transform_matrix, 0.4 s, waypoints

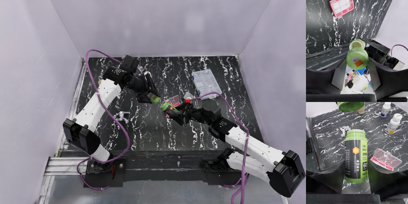R 217 -44 191, 45 86 -25, 88 -48 -6, 49. L 260 50 264, 16 -62 -76, 22 -73 64, 48. Camera -162 48 952, 50 1 -87, -1 -100 -2
right matrix: 0.170 0.876 0.452 0.217 0.189 -0.479 0.857 -0.044 0.967 -0.060 -0.247 0.191; gripper: 0.049
left matrix: 0.962 0.222 0.161 0.260 0.273 -0.732 -0.625 0.050 -0.021 0.645 -0.764 0.264; gripper: 0.048

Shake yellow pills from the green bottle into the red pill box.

right matrix: 0.485 0.547 0.682 0.243 0.312 -0.837 0.450 -0.076 0.817 -0.005 -0.576 0.082; gripper: 0.007
left matrix: 0.920 -0.389 -0.035 0.318 -0.308 -0.667 -0.678 0.035 0.240 0.635 -0.734 0.174; gripper: 0.004
